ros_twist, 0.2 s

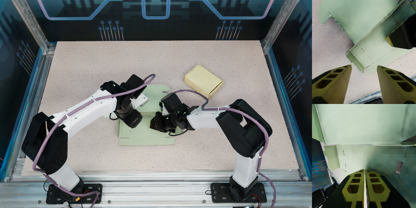R 271 14 14, 14 63 -76, 0 -77 -63, 0. L 272 109 105, 21 -4 -98, -65 -75 -11, 54. Camera -163 7 951, 50 -1 -86, -1 -100 0

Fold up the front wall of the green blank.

right_twist: {linear: {x: 0.002, y: -0.002, z: 0.000}, angular: {x: 0.00, y: 0.00, z: 0.00}}
right_gripper: {position: 0.000}
left_twist: {linear: {x: -0.087, y: -0.019, z: -0.013}, angular: {x: 0.30, y: -0.22, z: -0.62}}
left_gripper: {position: 0.056}
